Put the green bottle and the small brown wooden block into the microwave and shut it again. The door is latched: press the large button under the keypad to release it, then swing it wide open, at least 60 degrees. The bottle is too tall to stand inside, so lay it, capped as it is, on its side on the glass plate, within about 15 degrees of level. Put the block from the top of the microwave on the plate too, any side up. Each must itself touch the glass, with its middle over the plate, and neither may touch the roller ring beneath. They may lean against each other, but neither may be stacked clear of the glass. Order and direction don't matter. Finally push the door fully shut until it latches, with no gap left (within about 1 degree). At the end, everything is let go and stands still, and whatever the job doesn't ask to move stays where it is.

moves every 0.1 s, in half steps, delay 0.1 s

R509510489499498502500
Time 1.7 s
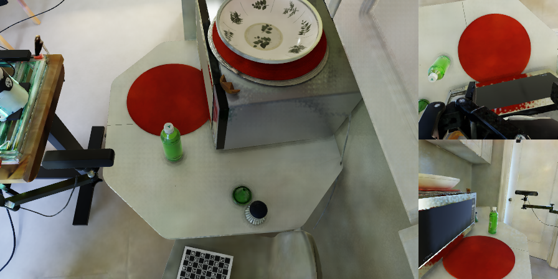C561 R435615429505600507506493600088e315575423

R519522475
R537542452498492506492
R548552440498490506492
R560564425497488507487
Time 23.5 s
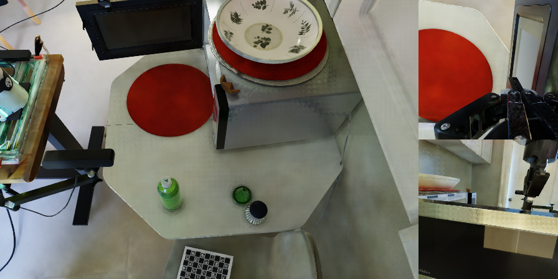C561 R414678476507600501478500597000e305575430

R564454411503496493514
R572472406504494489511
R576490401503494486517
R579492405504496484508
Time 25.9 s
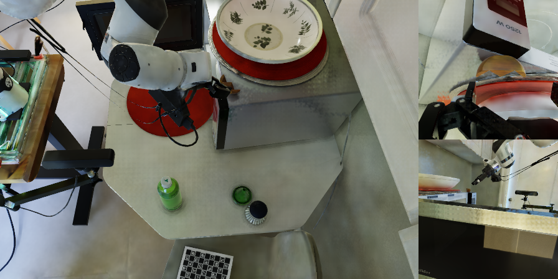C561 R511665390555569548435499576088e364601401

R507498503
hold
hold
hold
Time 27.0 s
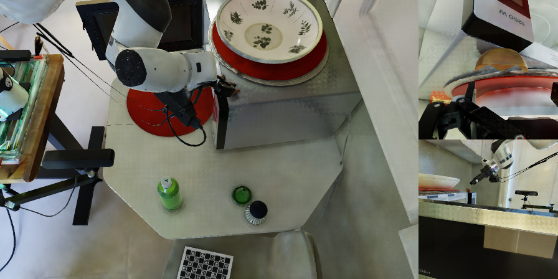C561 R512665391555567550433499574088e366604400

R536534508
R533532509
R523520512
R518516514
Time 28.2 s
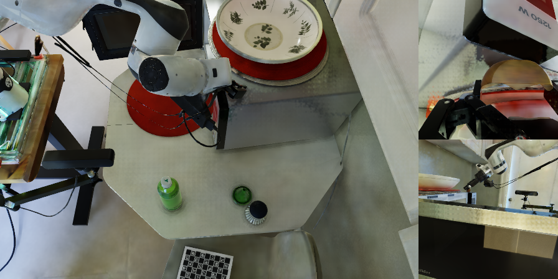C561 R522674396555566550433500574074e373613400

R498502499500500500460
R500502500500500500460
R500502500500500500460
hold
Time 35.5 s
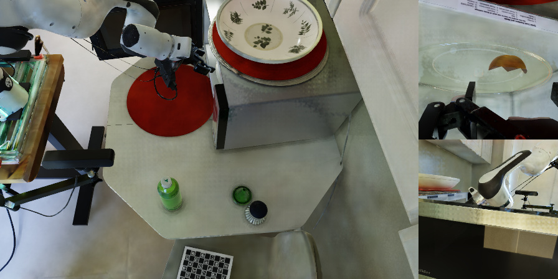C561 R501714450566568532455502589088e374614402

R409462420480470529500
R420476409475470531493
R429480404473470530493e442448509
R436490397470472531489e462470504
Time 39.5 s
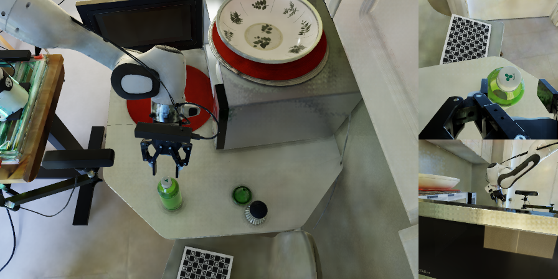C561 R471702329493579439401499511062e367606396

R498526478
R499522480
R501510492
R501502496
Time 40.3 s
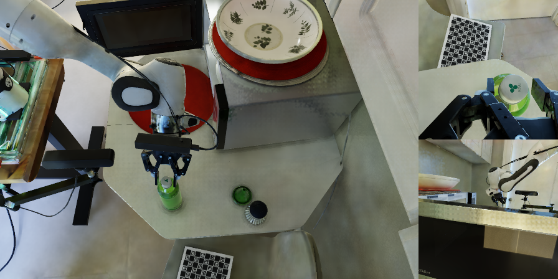C561 R470707325493579439401500511045e368609395

R500500500500500500460
R500500500500500500469
R500500500500500500471
R500500500500500500471
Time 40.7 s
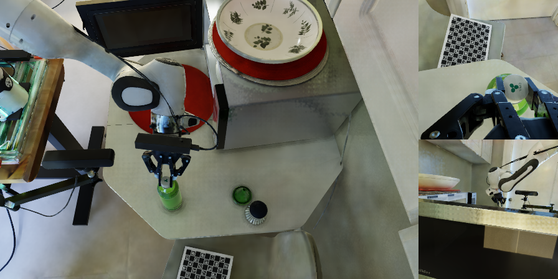C561 R470707325493579439401500511029e368609395

R500500500500500500471
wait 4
R500480504
R501458509
R499444513
R498448516
R498478510
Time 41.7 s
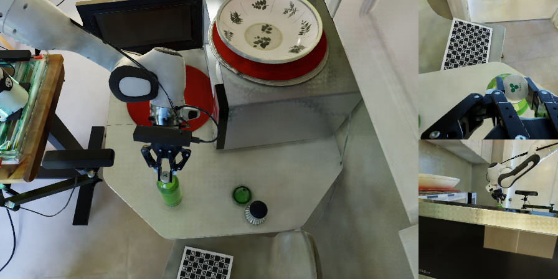C561 R471698327493579439401500511029e367606396

R497496503
R498504499
hold
hold
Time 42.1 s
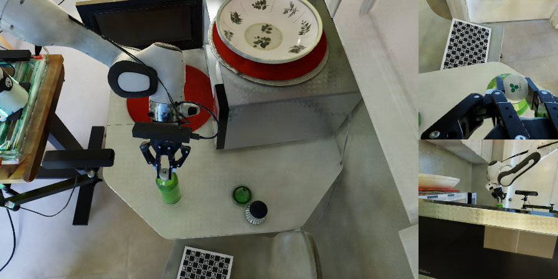C561 R471697327493579439401499511029e366605397

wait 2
R497500514503500499490
R494498526507502499490
R484496556512506496490
R478492575517510496490
R469492604522512494490
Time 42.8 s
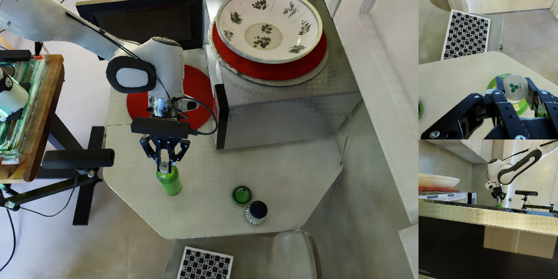C561 R470697335493583444401501513029e364602398

R465492618526512493490
R462494625529514492490
R464494626529514492490
R467494625529514492490
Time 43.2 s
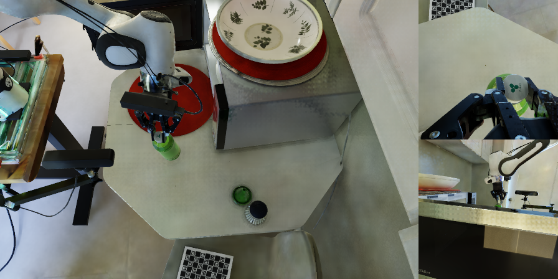C561 R464695360493592462403502523029e356594403

R464494626529514492490
R464494626530516490490
R467496625530518490490
R471502624532526485490
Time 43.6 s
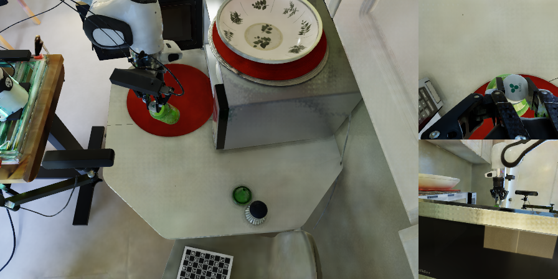C561 R458694386496598483406502534029e348587408

R474506623533534481490
R479512606531540478490
R485516591526544478490
R496520568524548477490
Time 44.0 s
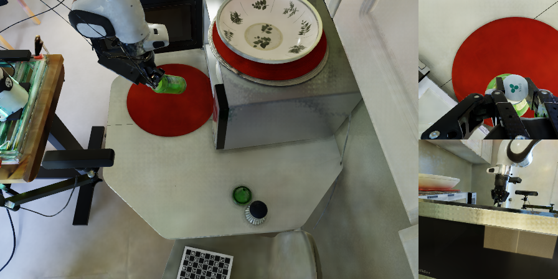C561 R454695412511599507422504562029e339581414

R500524554522550479490
R508524544521550476490
R514526546519548475490
R534532548520546471490
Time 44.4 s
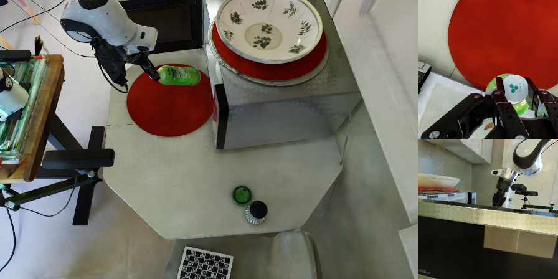C561 R456699421529595515446503584029e338581416

R552540547519544469490
R588550544516534466490
R605554538512524466490
R617548530509516471490
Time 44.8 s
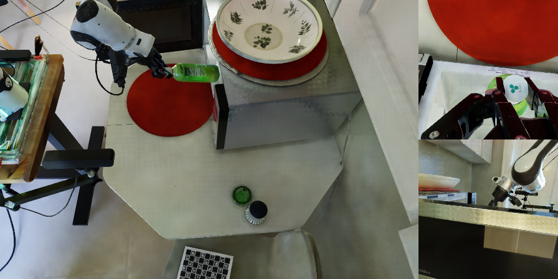C561 R469707431554583514472501596029e349587414

R615542520508512475490
R607532519504510480490
R598530518502508484490
R597532517502506486490
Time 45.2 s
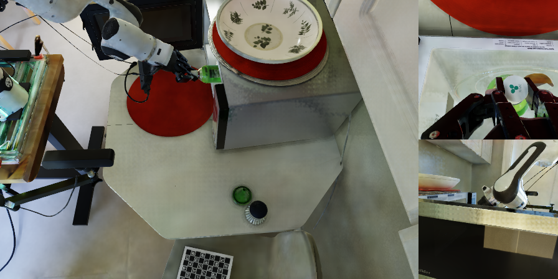C561 R491716436568572513481500598029e369604411

R600528514503506486490
R596532509503504488490
R590528513500504489490
R566522512499502491490
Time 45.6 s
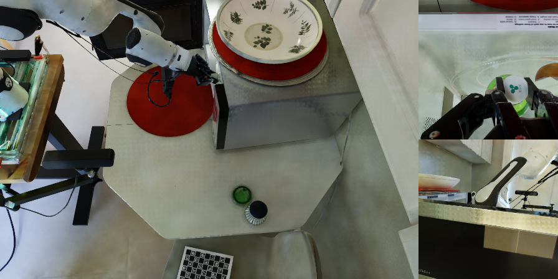C561 R511723438575566511485500599029e380620415

R544518509
R523518503501500498490
R515518500501500498490
R507514503
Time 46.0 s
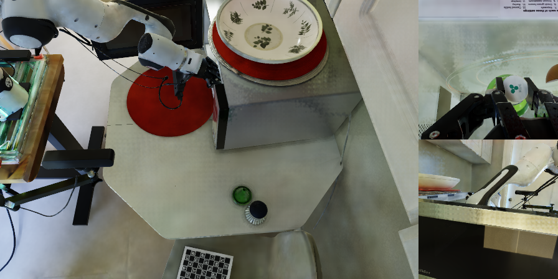C561 R519727439577563511486500599029e385629418

R503506503
R501496503501500498530
R501496503500500500530
R499498502500500500530
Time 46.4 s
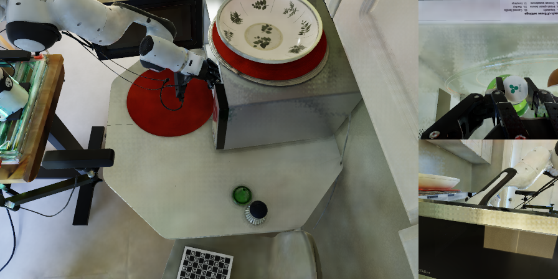C561 R520728439578562510487500599033e385631418

R497500501500500500522
R497500501500500500513
hold
hold
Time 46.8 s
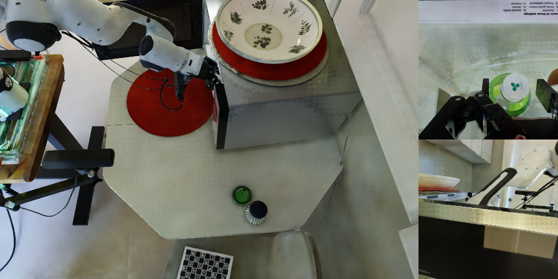C561 R519728440578562510486500599059e385630418

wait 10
R479488498500500504500
R459474494499500508500
R435458491497494514500
R426454492497490518500
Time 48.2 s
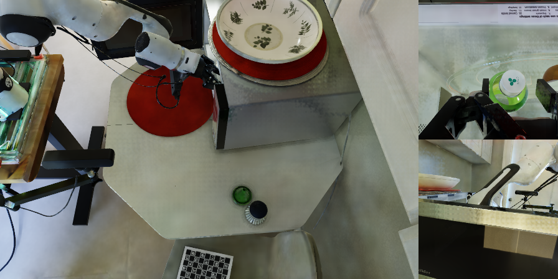C561 R514724439575565511486500599059e382624417

R411448490493476527466
R402440491489464532466
R393428504490464535460
R388428515493472534460
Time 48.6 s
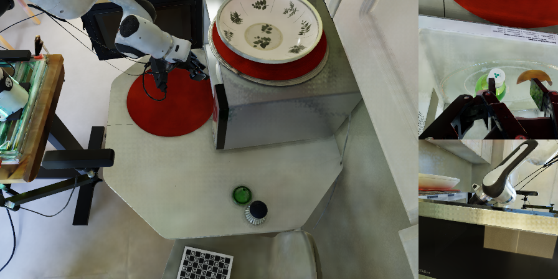C561 R496713438559579519467502594042e368603416

R388436541493486527463
R392436549493498523472
R393440556493506519482
R395440557493510519491
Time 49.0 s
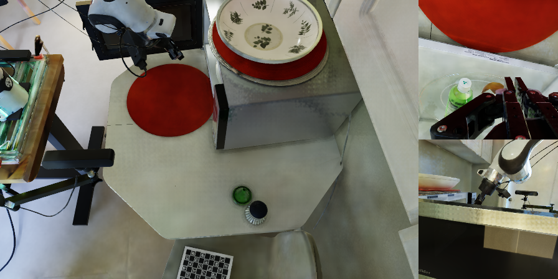C561 R473699446541589520459499591005e348585422

R400438556493512517500
R399438558493512517500
R399438558493512517500
R399438558493512517500
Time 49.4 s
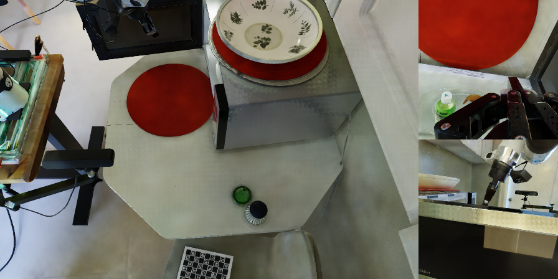C561 R452686458531594513466498594000e328577427

R401438564493512517500
R401440570493510517500
R413454577494508515500
R428462583497508514500
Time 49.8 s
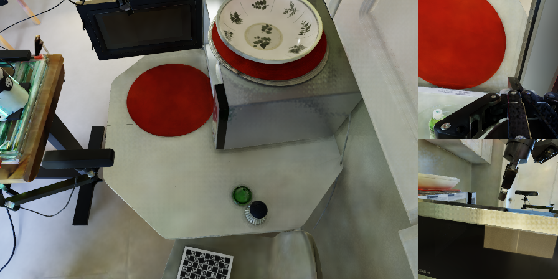C561 R431674472520598506474500597000e311575429

R448480591498506510500
R457488597498502510500
R466500601499500508500
R472506601499500508500
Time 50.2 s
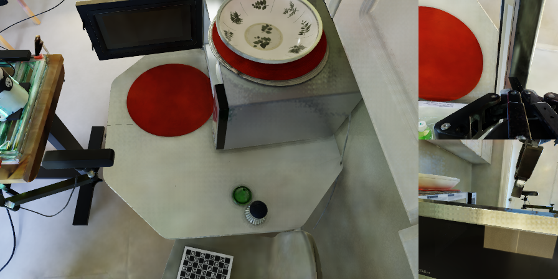C561 R419670491514599503477500597000e309575431

R482528577
R483548553
R494564510
R497564490
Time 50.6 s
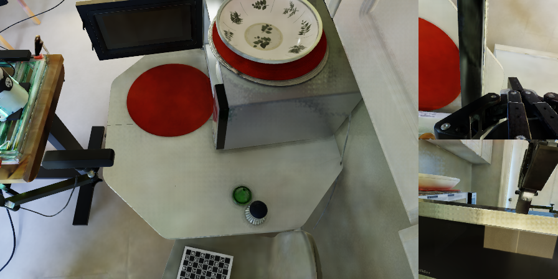C561 R415678504510599502477500597000e315576434

R502538464
R505516455
R505496444
R504496443501502498500
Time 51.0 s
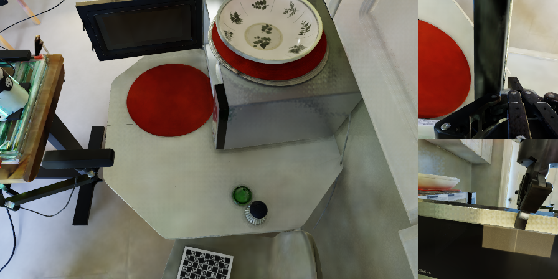C561 R415685496511599502478501597000e315576433

R505498424502506494500
R507498408504506491500
R518498386504508489500
R528498384504508489500
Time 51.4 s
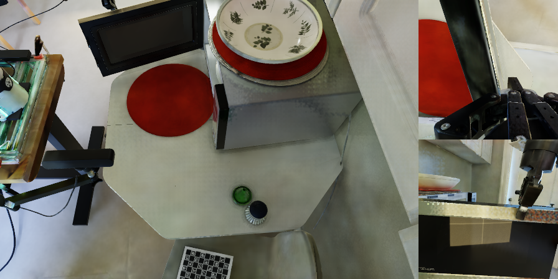C561 R417685478516599502482501598000e307575431

R542500390504506491500
R550498393504506491500
R561496397504506491500
R568498402501506492500e541498480
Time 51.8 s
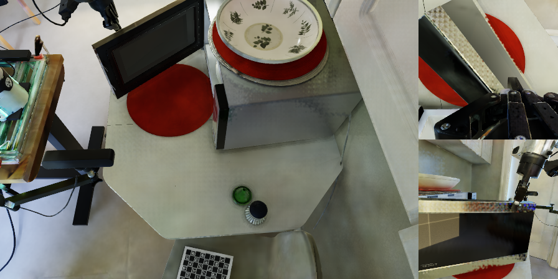C561 R425685454523597502488501599000e305575429

R580502409501506492500
R588500410501506492500
R593498419502506490500
R598498423501506492500
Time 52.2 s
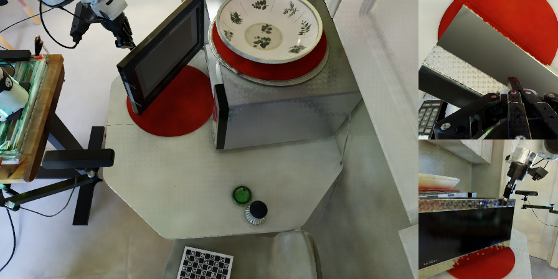C561 R441685434529596501494500600000e315575425

R605498432501506492500
R611500435501506492500
R614498442499506491500
R613498451499508491500
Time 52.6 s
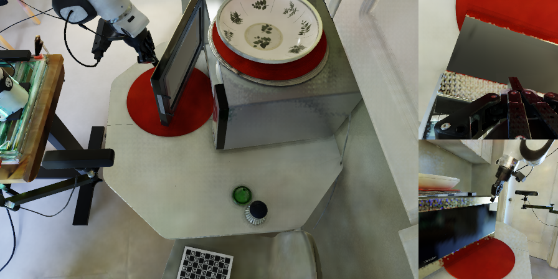C561 R465685417536593500499500600000e333579421

R605498460501508492500
R592498464499506491500
R578498473499506491500
R572498482501506492500
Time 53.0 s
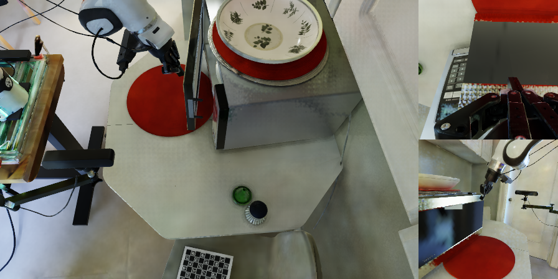C561 R481685410541591498504500600000e346584418

R563498489
R558498491
R548498498
R543498500
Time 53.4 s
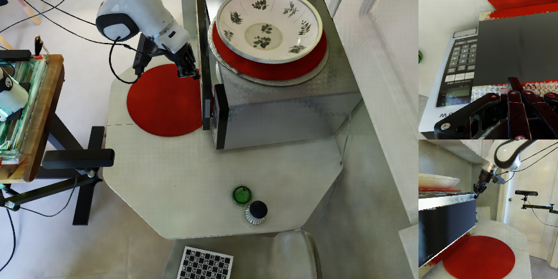C561 R493685408543590498506500600000e354589416

R530498501
R523498503
R514498502
R511498500
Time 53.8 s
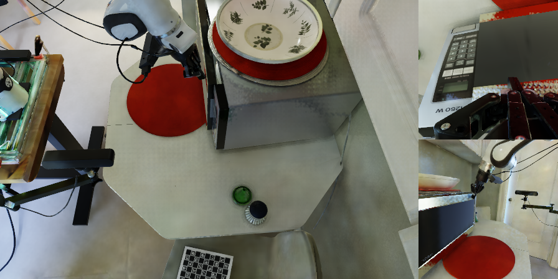C561 R496685408542591498506500600000e357591416

R511498500
R511498500
R510498502
R510498502
R514498502
R518498503
R521498502
R523498503
R521496502
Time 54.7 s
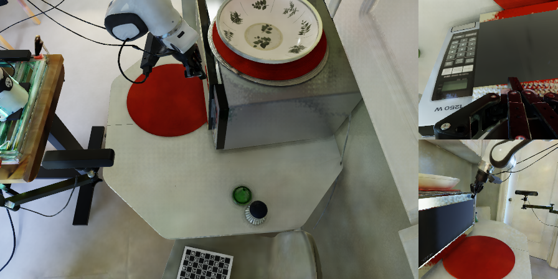C561 R497685408542590498506500600000e358592416

R521496502
R520498504
R520498504
R520498504
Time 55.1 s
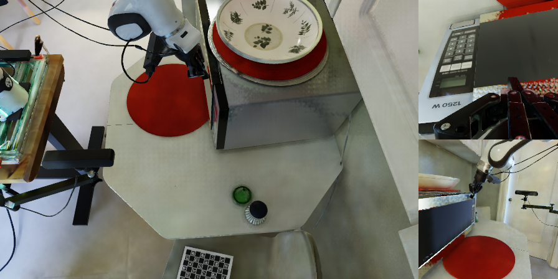C561 R499685408543590498506500600000e359593416

R518498503
R518496503
R522496505
R526496504
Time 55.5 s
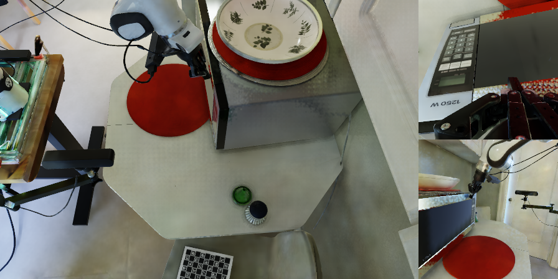C561 R500686408542591498506500600000e360594416

R530496506
R500500500500500500500
hold
hold
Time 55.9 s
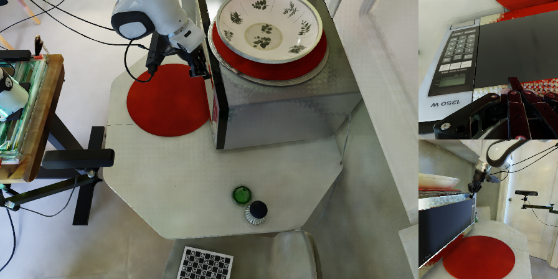C561 R500686408540591497506500600000e360594416

R504496501
R504498501
R481492499500500500514
R460486497500500500512
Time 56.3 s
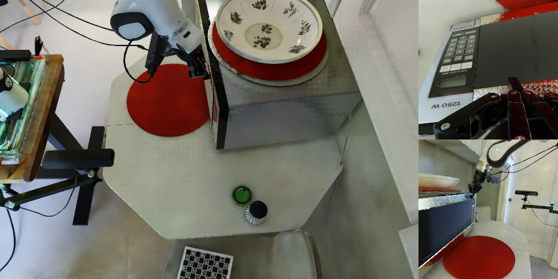C561 R500686408541591497506500600002e359593416

R437476492500500500540
R433470490500500500532
R437468492502500501540
R439468495502498501540
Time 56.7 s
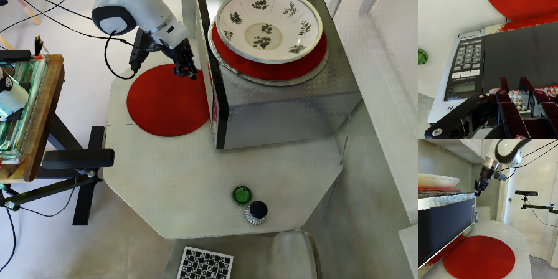C561 R489680406541591497507500600026e350587417

R454476496502498501540
R467484497499500502540
R487498501499500502540
R496502500500500500531
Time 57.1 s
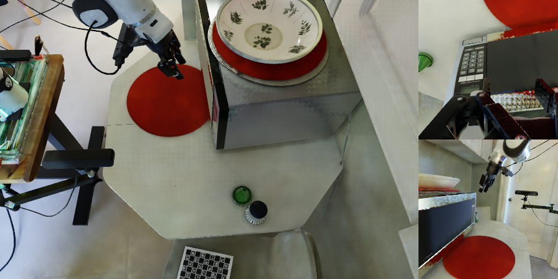C561 R481675405541591497506500600061e342582418

R498504499500500500522
R498502499500500500514
R497502501502500501505
hold
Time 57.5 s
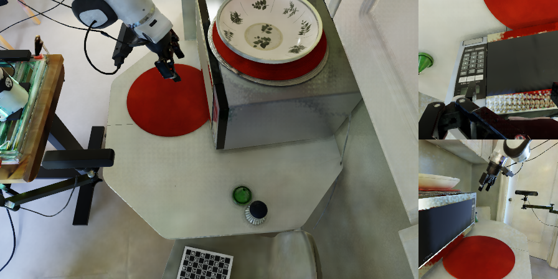C561 R481675405541591497506500600088e342582418

hold
hold
hold
hold
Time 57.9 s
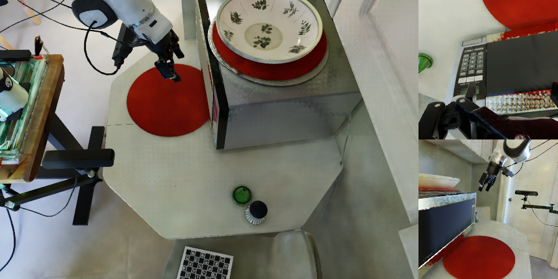C561 R480675405541591498506500600088e342582418

hold
hold
hold
hold
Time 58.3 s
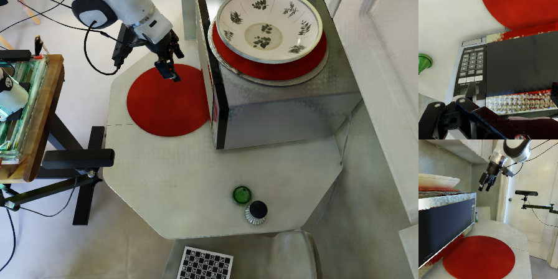C561 R480675405541591498506499600088e342582418

hold
hold
hold
hold
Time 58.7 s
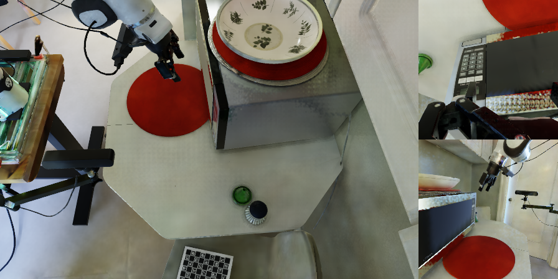C561 R480675405541591498506499600088e342582418

hold
hold
hold
hold
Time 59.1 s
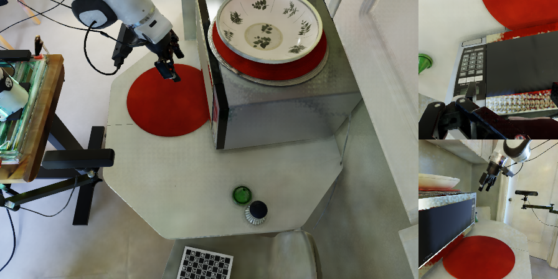C561 R480675405541591498506499600088e342582418

done
